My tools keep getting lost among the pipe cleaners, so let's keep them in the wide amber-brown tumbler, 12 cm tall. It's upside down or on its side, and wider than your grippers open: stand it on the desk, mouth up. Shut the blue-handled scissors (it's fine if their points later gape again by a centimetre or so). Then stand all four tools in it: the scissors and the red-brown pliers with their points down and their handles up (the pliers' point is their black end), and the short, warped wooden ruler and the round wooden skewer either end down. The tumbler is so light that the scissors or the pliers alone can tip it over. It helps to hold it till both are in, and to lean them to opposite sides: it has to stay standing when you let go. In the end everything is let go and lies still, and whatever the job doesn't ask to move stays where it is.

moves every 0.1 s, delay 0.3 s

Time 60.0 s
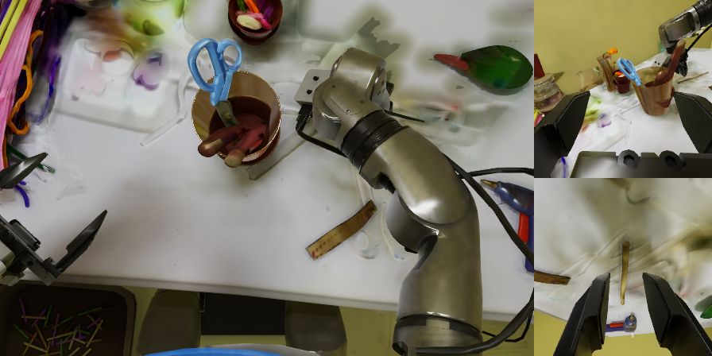C582 R544669287528595485545501589029e542610256 L457626264570504571569519430080e424608190

R506511498
R506506498500501499470
R503503498499500499470
R502503497499500499485
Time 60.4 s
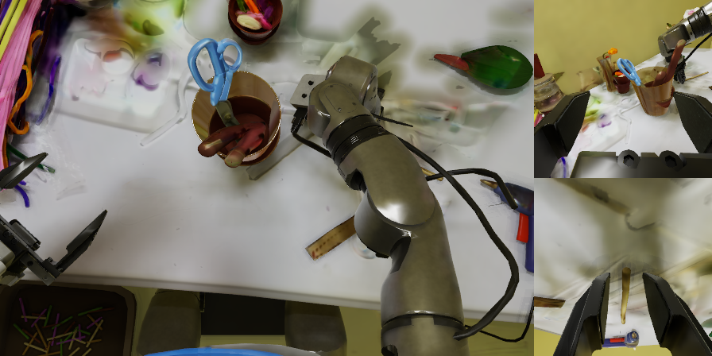C582 R544676287526595485547501588029e536613256 L457626264570504571569519430080e424608190

R502503497499500499494
R501503497499499499494
R502503497499499499494
R502502497
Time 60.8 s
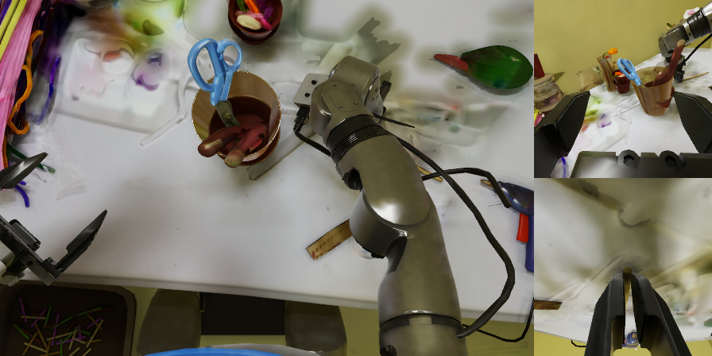C582 R545676288526595486548500588006e535613255 L457626264570504571569519430080e424608190

R502502497
R502502497
R502502497
R501502497
R501502497
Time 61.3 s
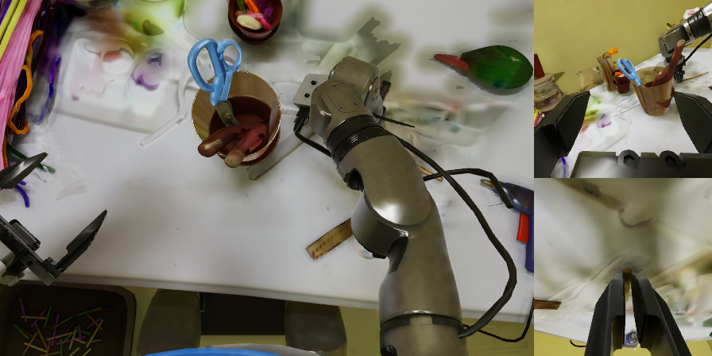C582 R545676288527595486547500588006e536613255 L457626264570504571569519430080e424608190

R501502498
R502502498
R501498498499500501494
R501494497
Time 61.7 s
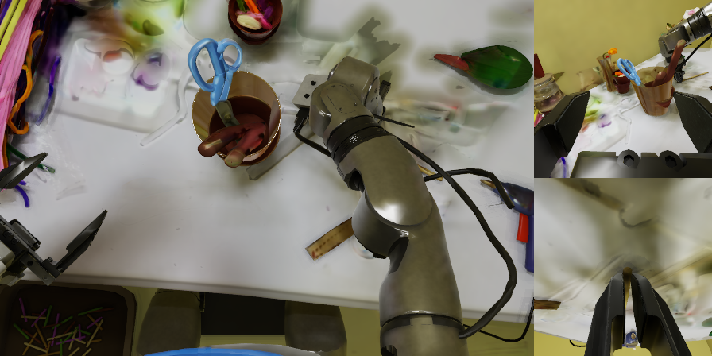C582 R545676288527595486547500588006e536613255 L457626264570504571569519430080e424608190

R496483498501499505494
R490472501504498508494
R481460502507497513494
R469452501507496518494
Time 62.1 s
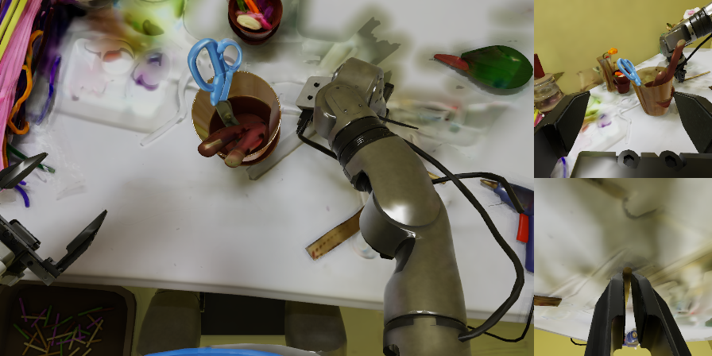C582 R546675287526595485547501588006e539613255 L457626264570504571569519430080e424608190

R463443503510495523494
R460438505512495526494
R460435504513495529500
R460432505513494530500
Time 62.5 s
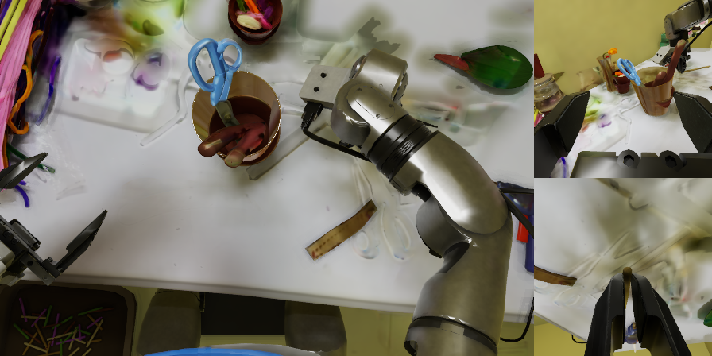C582 R542662287513599491545502589003e551607254 L457626264570504571569519430080e424608190

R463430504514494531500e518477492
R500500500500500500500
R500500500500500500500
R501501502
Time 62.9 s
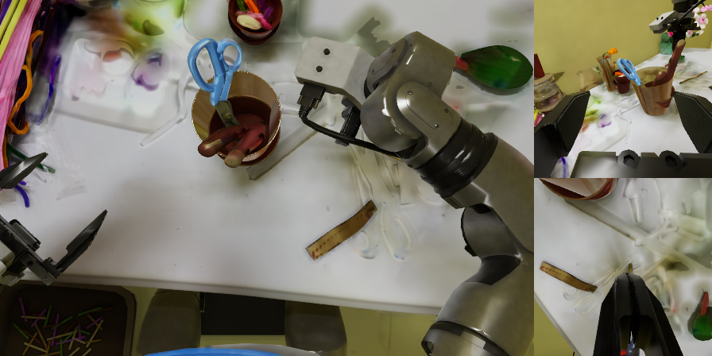C582 R532644287486599502541504591000e559600252 L457626264570504571569519430080e424608190

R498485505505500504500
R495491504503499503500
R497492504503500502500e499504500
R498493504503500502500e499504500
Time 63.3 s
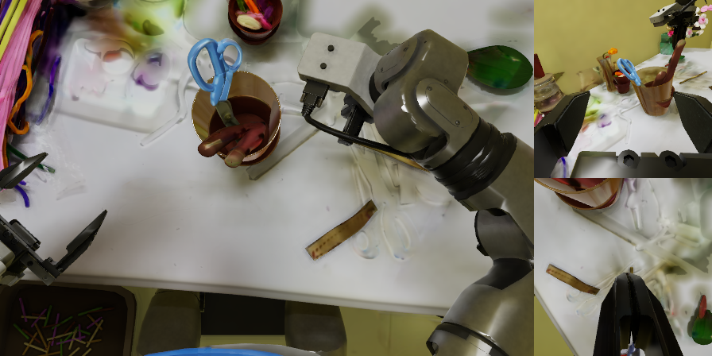C582 R530641287480598504540505592000e561597251 L457626264570504571569519430080e424608190

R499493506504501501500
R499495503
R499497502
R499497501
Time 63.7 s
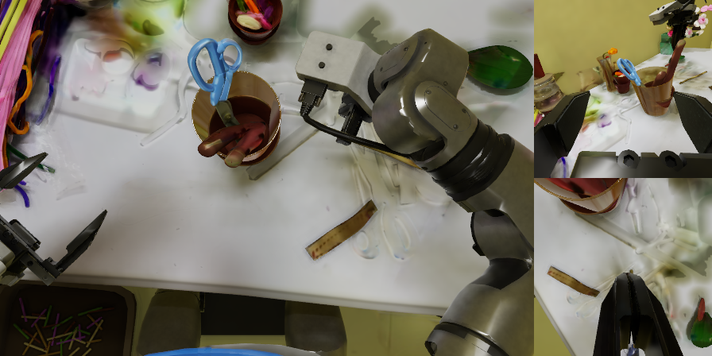C582 R529640287479598505539504592000e560598251 L457626264570504571569519430080e424608190

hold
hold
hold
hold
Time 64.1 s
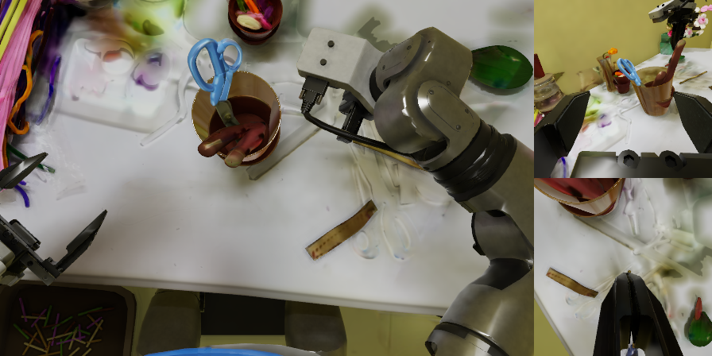C582 R529639288478597507540503592000e560598251 L457626264570504571569519430080e424608190

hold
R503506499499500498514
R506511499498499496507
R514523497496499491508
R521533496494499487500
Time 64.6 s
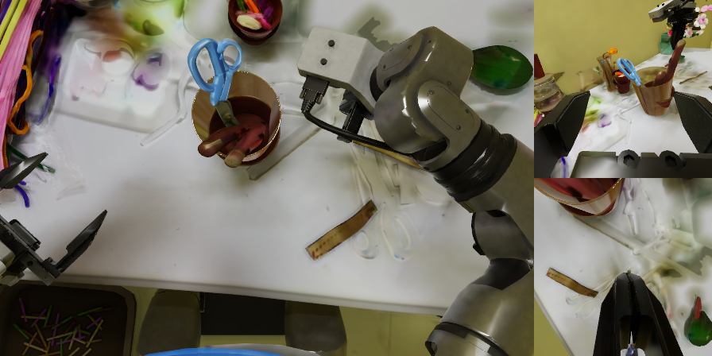C582 R529639288478597507540502592001e560598251 L457626264570504571569519430080e424608190

R528545495493499482515
R532551494493498480513
R530549494493498480514e490512504
R527543496493498481508e486511505
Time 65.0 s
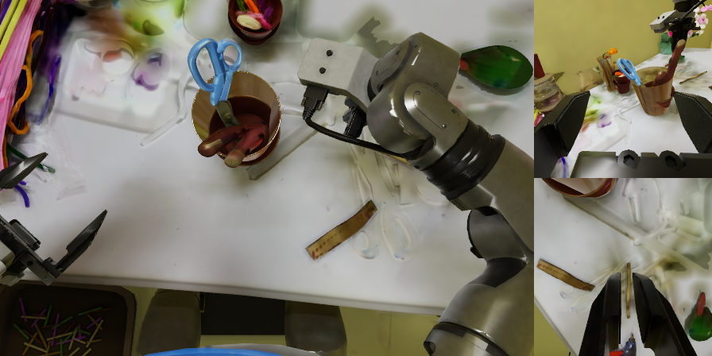C582 R532644287486599503539503592010e560599252 L457626264570504571569519430080e424608190

R519533495494499486506
R514524497496499489500
R511513498498500493500
R507508497498500496500
